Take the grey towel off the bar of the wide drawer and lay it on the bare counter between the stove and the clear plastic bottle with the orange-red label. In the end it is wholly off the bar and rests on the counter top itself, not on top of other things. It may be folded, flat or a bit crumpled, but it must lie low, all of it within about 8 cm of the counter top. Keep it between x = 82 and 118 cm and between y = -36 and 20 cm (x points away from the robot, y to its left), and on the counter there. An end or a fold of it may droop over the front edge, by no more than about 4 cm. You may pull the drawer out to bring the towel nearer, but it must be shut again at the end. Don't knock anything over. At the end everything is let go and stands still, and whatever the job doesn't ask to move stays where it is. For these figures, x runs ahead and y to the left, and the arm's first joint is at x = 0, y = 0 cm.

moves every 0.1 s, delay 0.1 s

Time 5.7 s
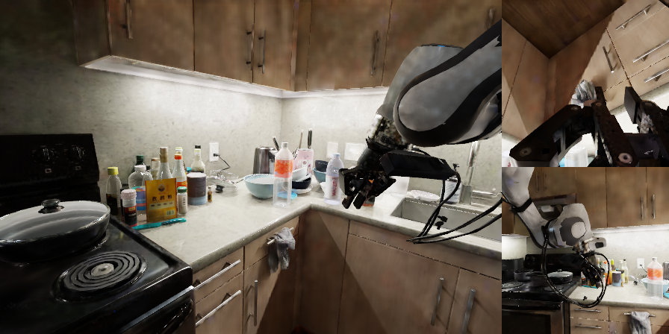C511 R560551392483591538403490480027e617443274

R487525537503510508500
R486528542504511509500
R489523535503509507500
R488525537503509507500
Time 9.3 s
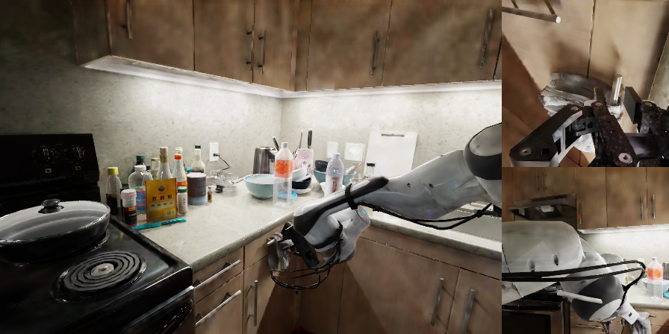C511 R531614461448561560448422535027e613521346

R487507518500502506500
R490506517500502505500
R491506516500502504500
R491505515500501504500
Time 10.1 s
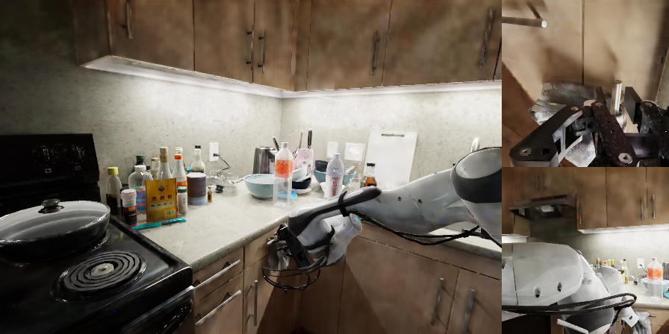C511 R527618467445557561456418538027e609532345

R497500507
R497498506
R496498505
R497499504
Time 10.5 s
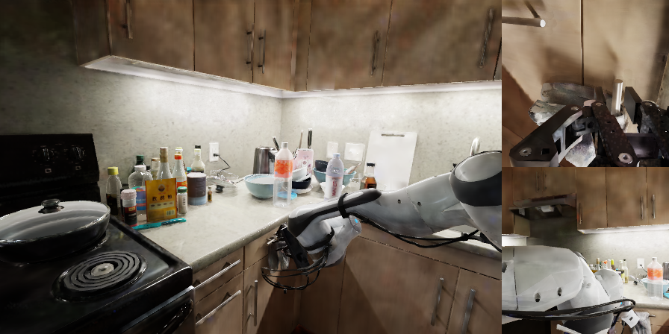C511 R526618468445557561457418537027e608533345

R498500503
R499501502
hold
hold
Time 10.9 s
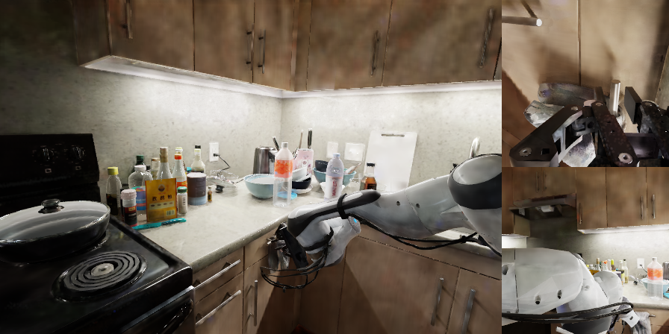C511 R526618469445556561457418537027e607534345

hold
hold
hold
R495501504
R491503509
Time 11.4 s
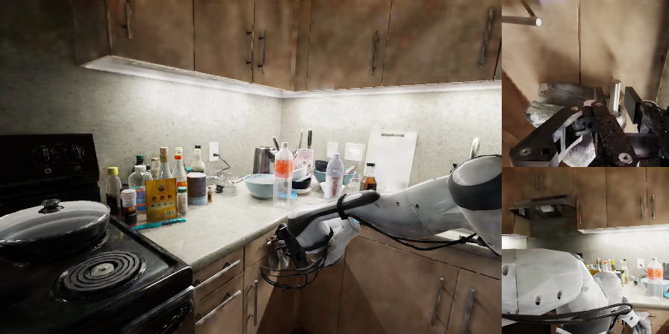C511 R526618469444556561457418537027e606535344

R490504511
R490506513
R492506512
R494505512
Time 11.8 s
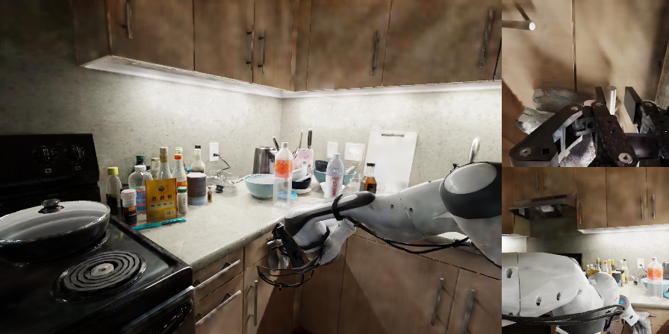C511 R522619471443556560457418537027e602538343

R497503510
R498503510
R498504509
R499505509
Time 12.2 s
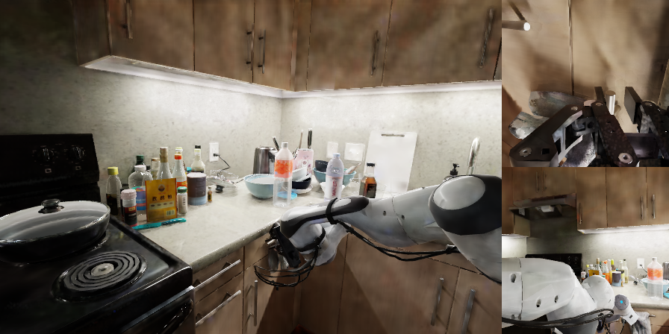C511 R520619473444556560457418537027e597543340

R499505508
R499504507
R500503505
R501501504
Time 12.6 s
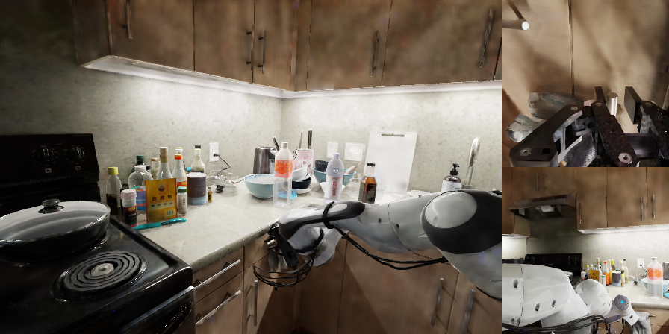C511 R519621475444557560457418537027e593548338

R501500503
R502499503
R502499502
hold
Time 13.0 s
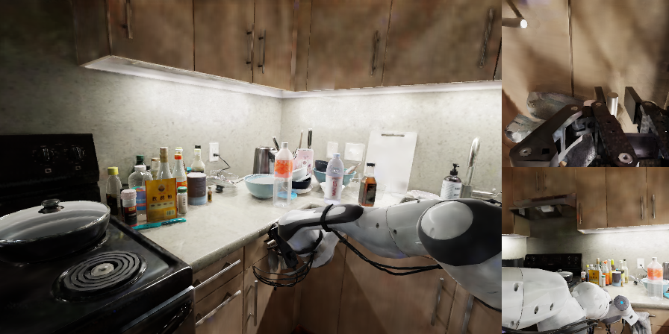C511 R520621475444556561457418537027e591550336

hold
hold
hold
hold
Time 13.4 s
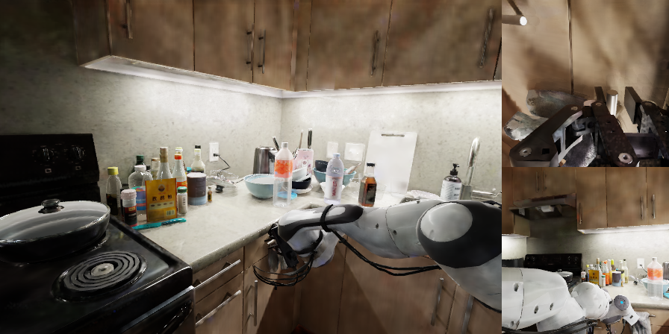C511 R520621475445556561457418537027e591550336

hold
R500500500501500500473
R500500500501500500473
R500499500501500500477
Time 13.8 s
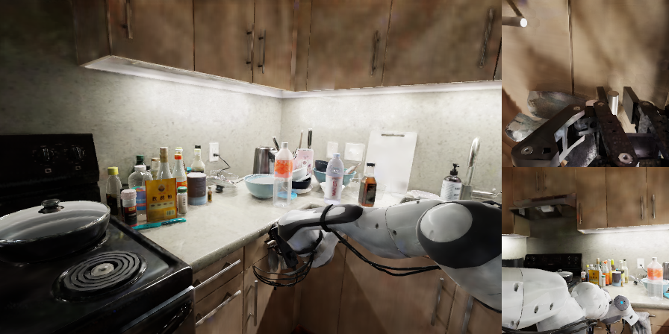C511 R520621475445556561457418537013e591550336

R500499500501500500486
R500500500501500500488
R500500500501500500488
R500500500501500500488
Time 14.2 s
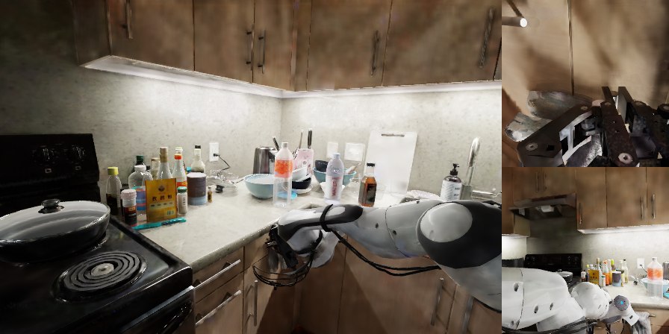C511 R520621475445556561457418537012e591550336

hold
hold
hold
hold
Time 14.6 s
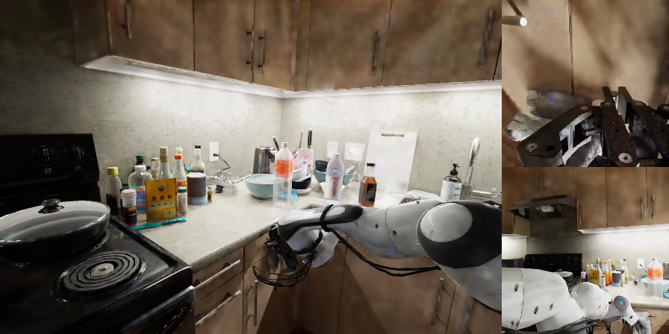C511 R520621475445556562457417536012e591550336

hold
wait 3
R501500499
R501501499
R503501498
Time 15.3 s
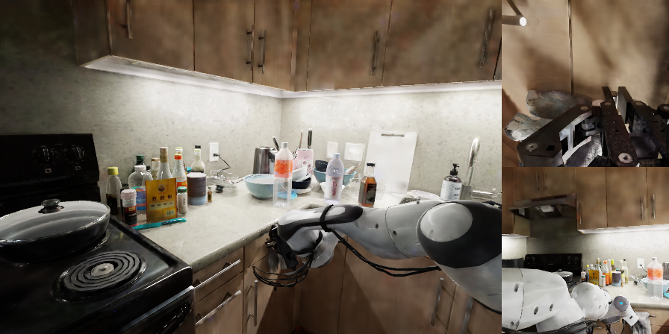C511 R520621475445556562457417536012e591550336

R504501496
R508501494
R510501491
R516501487
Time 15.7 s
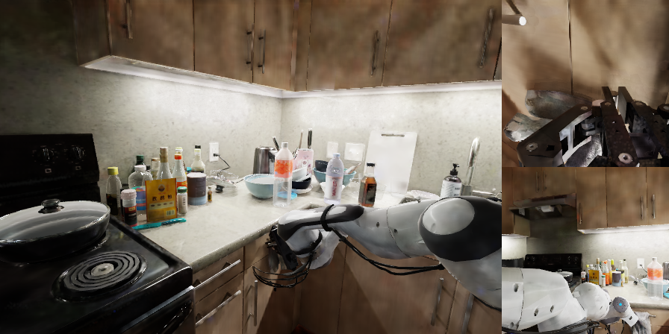C511 R520621475445554564458416535012e593548338

R520501483497499499490
R525501479497498499490
R527501477497498499490
R528501477497498499490
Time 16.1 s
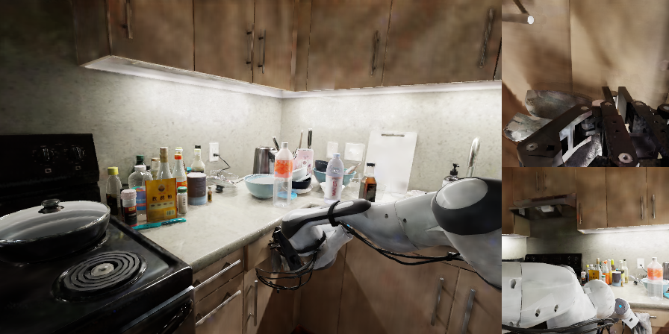C511 R524621472445554564459416535012e601542342

R523501480497498499490
R521501482498499499490
R519501484
R518501485
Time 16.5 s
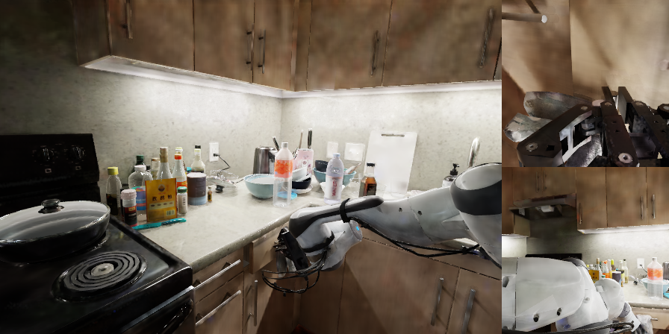C511 R528621468444554563459416536012e609539344

R517501486
R516501486
R516501486
R516501487
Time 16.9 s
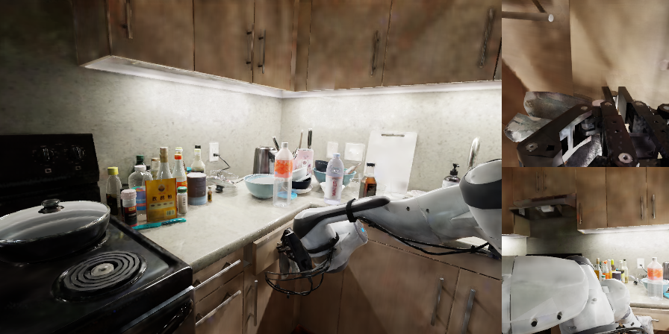C511 R531621466445554563459416536012e614537345

R513501488
R511501490
R509501492
R508501493
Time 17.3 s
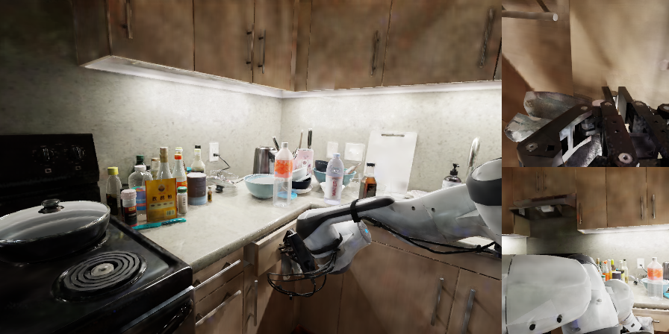C511 R532621465445554563459416536012e617536346

R508501493
R507501494
R505501495
R503501497
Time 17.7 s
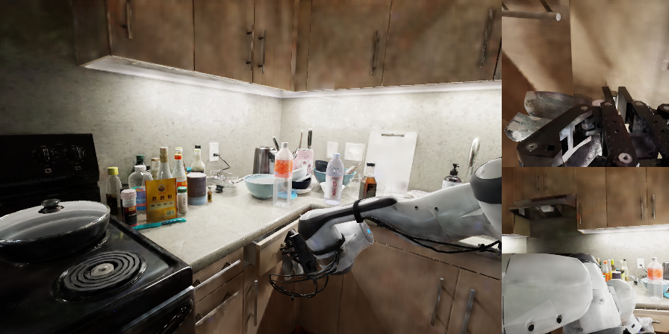C511 R534621463444555563458417536012e618535346

R501501498
hold
hold
R498501501
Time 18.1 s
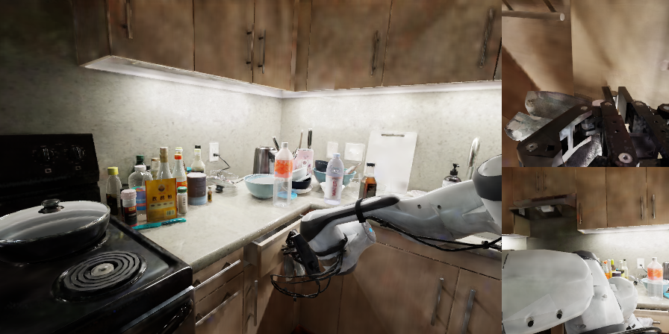C511 R534621463445556562458417536012e619534346

R498501501
R498501501
R498501501
R498501501
R498501501
R498501501
R503496496502497496540
R508491491504495491540
R514487486506493487540
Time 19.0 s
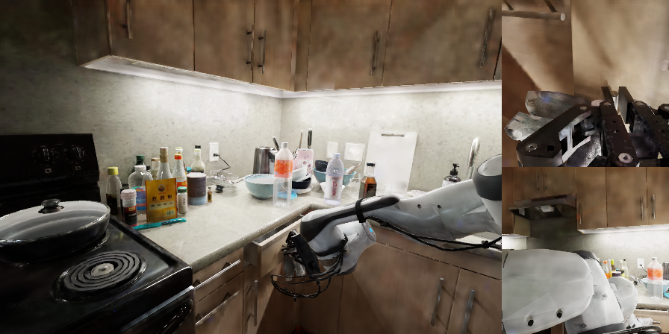C511 R535621462445556562456418536023e620532346

R517482484507491485540
R517481486509489482540
R518484488510488480540
R517488491511486478538
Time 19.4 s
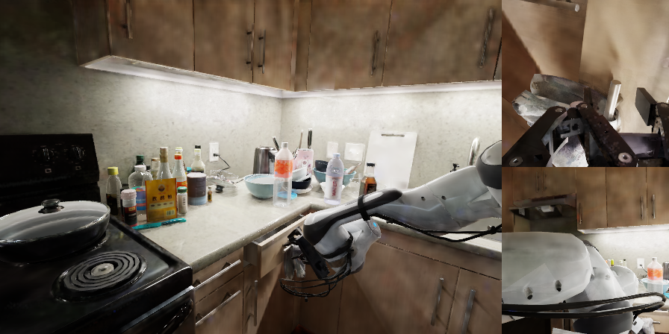C511 R540618460449560562442423527058e620525347

R514491493512486477529
R512493495512485476520
R510494497513485476511
R510494499513484475500
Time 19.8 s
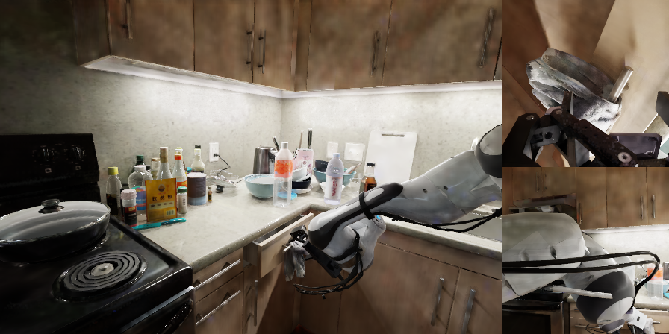C511 R546618460456565562424436513087e618517346

R510495500513484475500
R511496500513484475500
R511496500512484476500
R510497499512484476500
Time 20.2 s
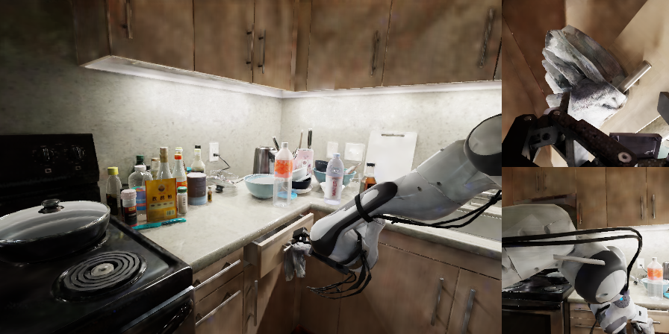C511 R550617461462567564412452498087e613513346

R510498499512484476500
R505499497509487482500
R503499496508488483500
R502500495508488484500
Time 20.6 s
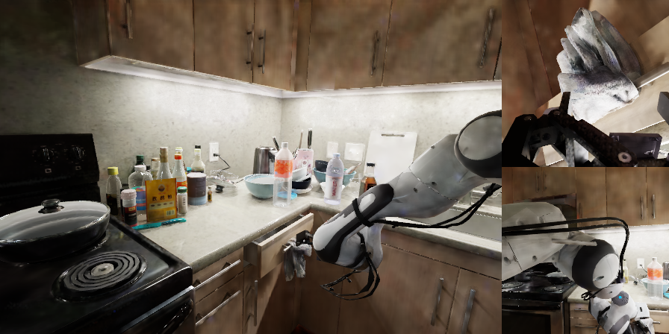C511 R555617463468567567406471485087e609511345

R502500495508488483500
R502501495508488484500
R502501495507488484500
R502502495507488484500
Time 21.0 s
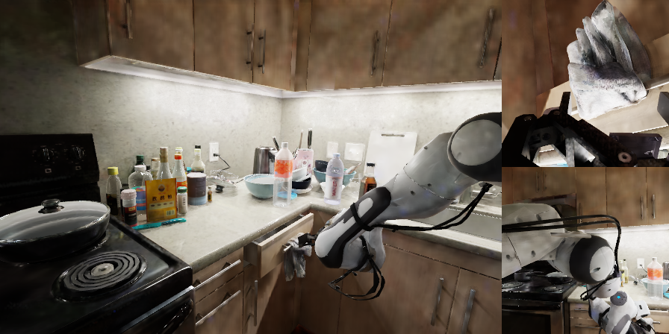C511 R558617464473567569404487475087e605511344

R500502494506490486500
R497502493504492490500
R493502492502493494500
R492502492501494496500
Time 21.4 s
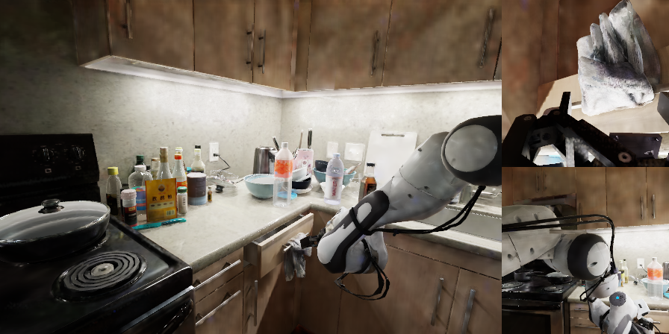C511 R560617465476566571405497470087e602510343

R493502492501495497500
R494503492501495497500
R494503492500496498500
R494502494500497499500
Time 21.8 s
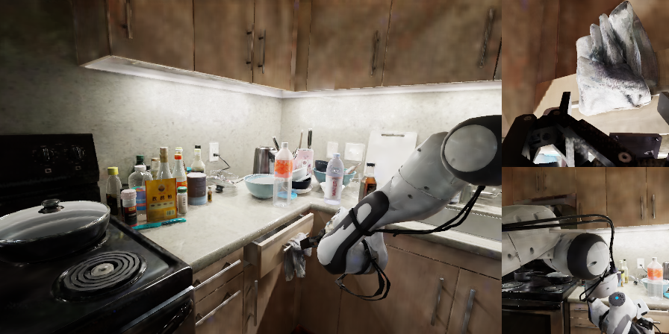C511 R560617464476566571405499468087e602510343

R496500496
hold
R502499500
R503500501
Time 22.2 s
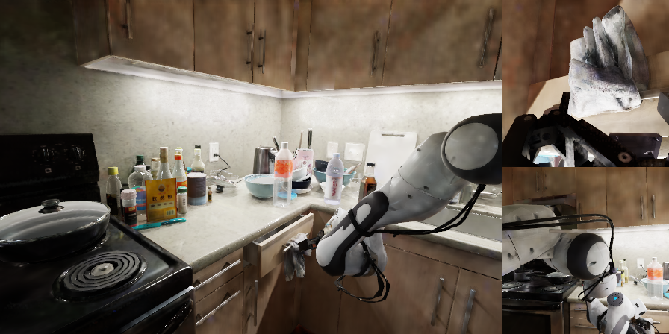C511 R558617462474566570406500466087e602510343

R502500501
hold
hold
hold
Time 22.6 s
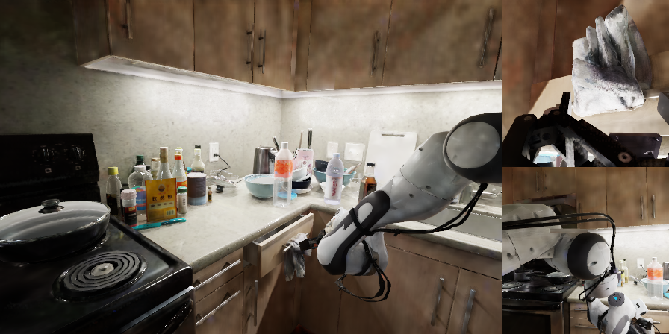C511 R559617463474566570406500466087e603510343

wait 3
R497510512
R495519523
R494523528
R492527532
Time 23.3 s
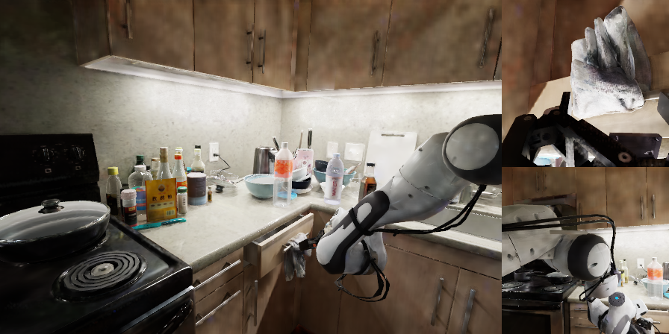C511 R558619465474567569406499466087e603513344

R491528533
R491524527
R491521526
R491519524
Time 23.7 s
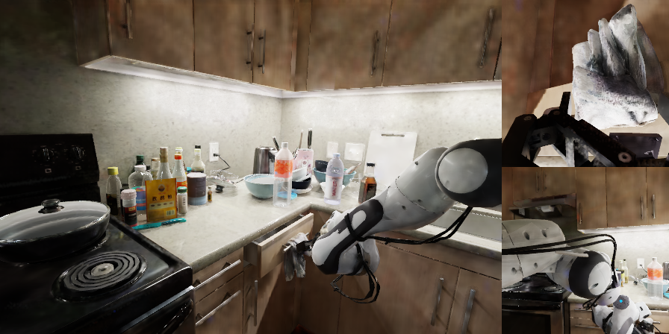C511 R557624470474567569406499466087e602522344

R492517523
R493513519
R494512517
R494512515
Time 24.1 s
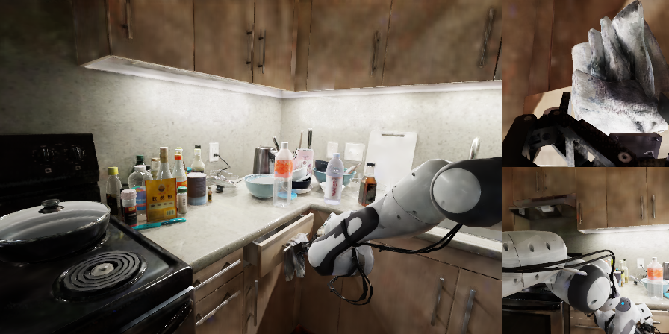C511 R556627474474567569406499466087e601529344

R494512515
R494512514
R494512514
R494511512
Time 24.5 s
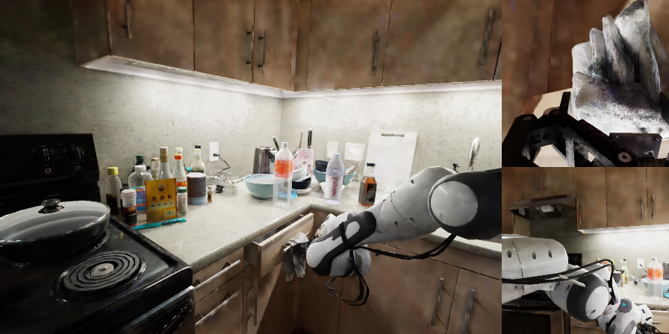C511 R555629476474567569406499466087e601533344

R495509510
R495507508
R496506506
R496505505
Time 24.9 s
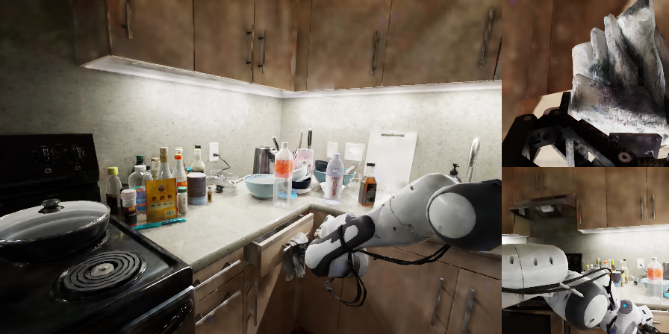C511 R555630478474567570406499466087e600537343

R496505504
R496502505
R497497507
R499492508
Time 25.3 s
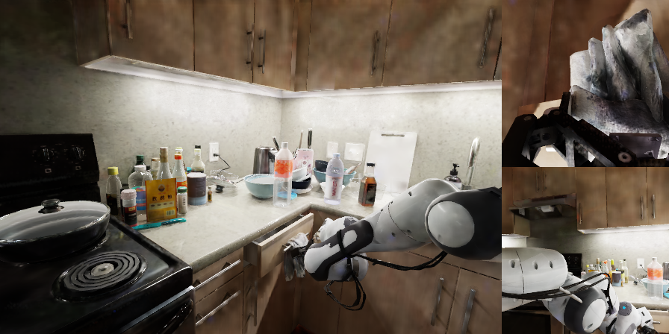C511 R554634477474567569406500465087e600540342

R500490507
R501492505
R501496502
hold
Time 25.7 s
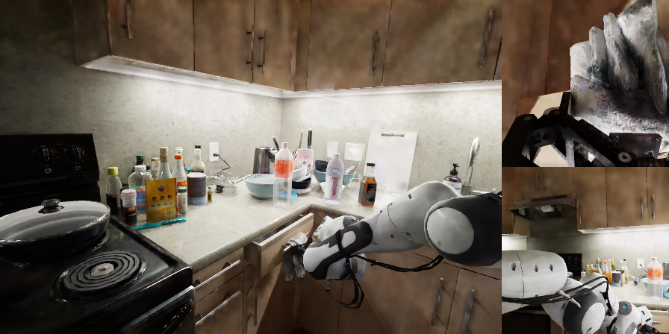C511 R554631479474566571406500466087e599541342

R501501498
R501502498
R501502498
R501502498
R501501498
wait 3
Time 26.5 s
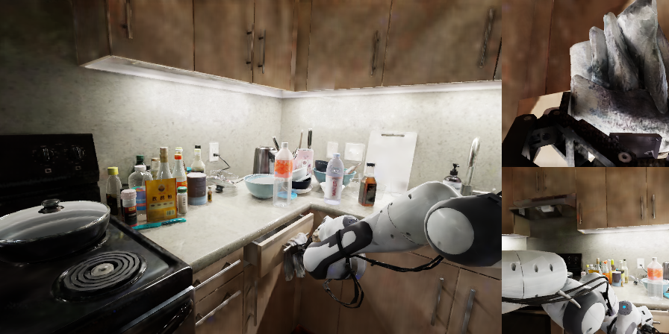C511 R554631479474566570406500466087e599542342

hold
hold
R501498500
R501498500
R500498500500500500460
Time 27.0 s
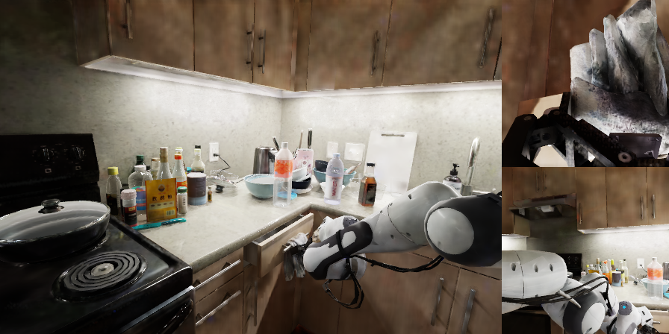C511 R554632479474566570406500466087e599541342

R500498500500500500460
R500498500500500499460
R500498500500500499460
R500499500500500499460
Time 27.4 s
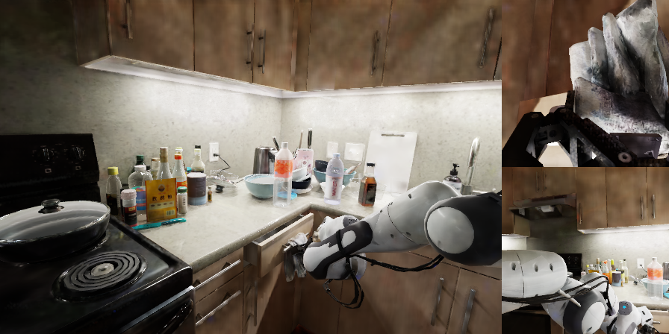C511 R554631479475566570406500466079e599541342

R499499500500500500460
R498500499
R498500499
R498500499
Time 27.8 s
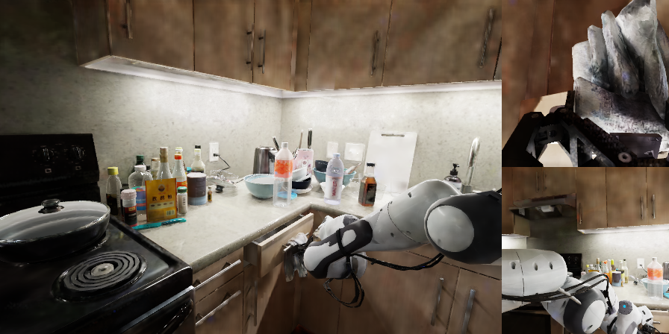C511 R554631479475567570406500466079e599540342

hold
hold
hold
hold
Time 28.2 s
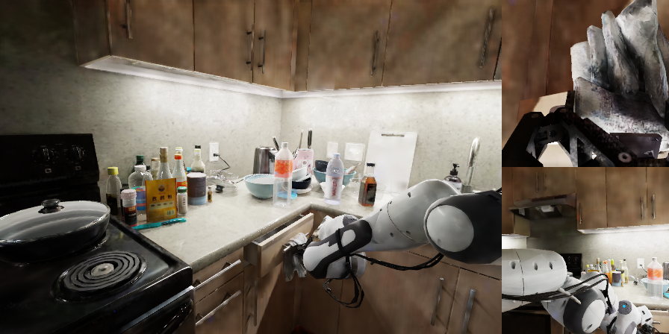C511 R554631478475567570406500466079e599540342

hold
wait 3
R503493493
R506487486
R508480480
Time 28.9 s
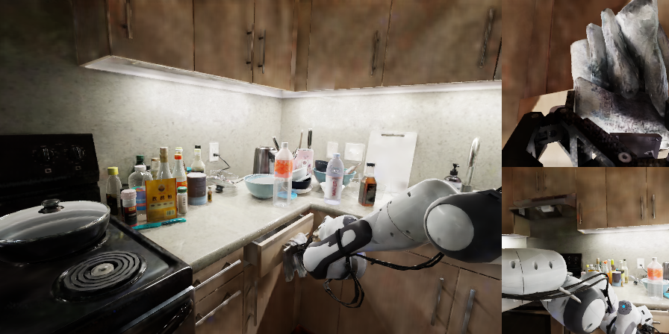C511 R554630478475565571406500466079e599537342

R511476476
R512467476
R513460477497499500490
R513450483497499500490
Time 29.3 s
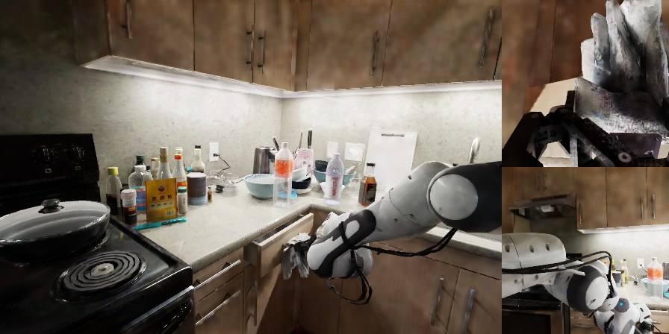C511 R557622474475564572406501467079e600524344

R512442487497499500490
R509437490497498500490
R505435491497498500490
R497435489497497500490
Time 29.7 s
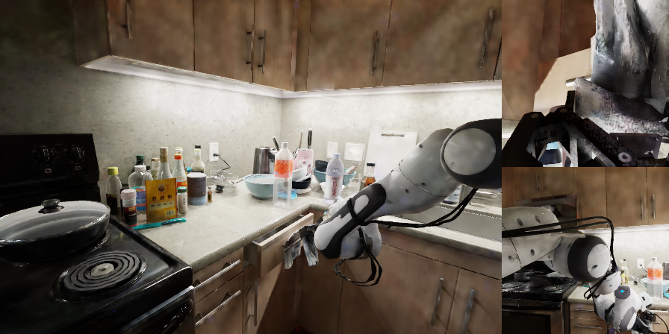C511 R561604474476564573405500468079e603508343

R490435488497496500490
R479434486498495501490
R471434484500494501490
R464434484500494502490
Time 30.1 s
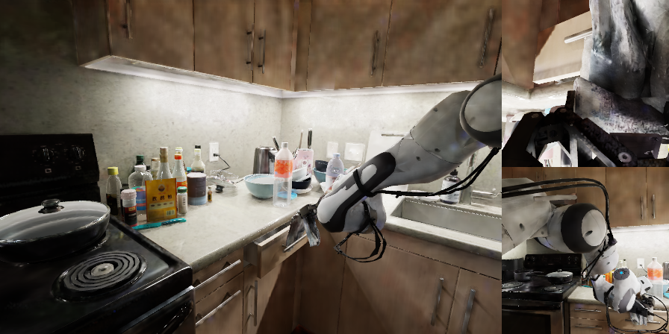C511 R557584472473562574406500466079e604493338

R461435483501494501490
R458436484501494501490
R456436485501494502490
R452440487501495502490
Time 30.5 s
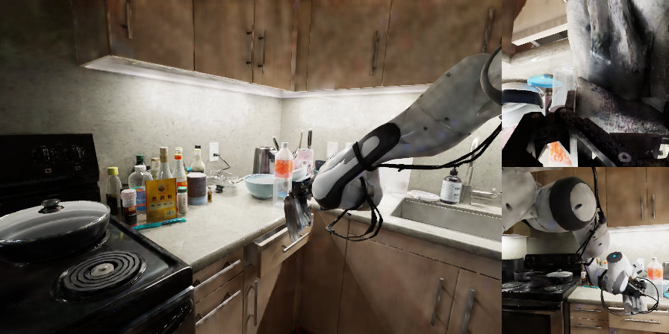C511 R545564469468559574408500461079e602482332

R448443488502495502490
R448457491502495502490
R448469493502495502490
R450478497503495501490
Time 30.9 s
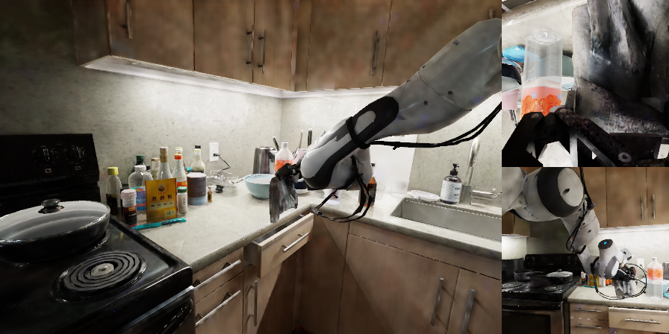C511 R531548464463555575410499456079e598476327

R464487503502496501490
R462491506503496501490
R458494509503496502490
R450497510504496502490
